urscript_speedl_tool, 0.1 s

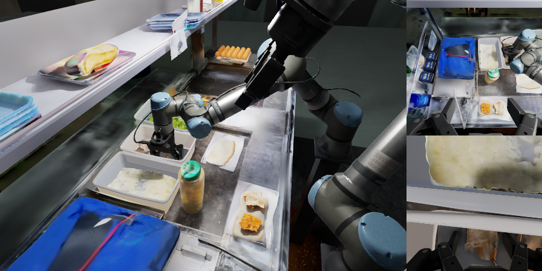R -154 740 778, -1 100 -5, -98 0 18, 77. L 77 215 411, -46 87 16, 31 -2 95, 88. Camera 740, 0 60 80, 100 0 0

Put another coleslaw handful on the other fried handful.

speedl(in_tool([-0.002, -0.004, 0.005, 0.00, 0.00, 0.00]), a=5) # right
rq_move(149) # right
speedl(in_tool([0.000, 0.000, 0.000, 0.00, 0.00, 0.00]), a=5) # left
rq_move(0) # left
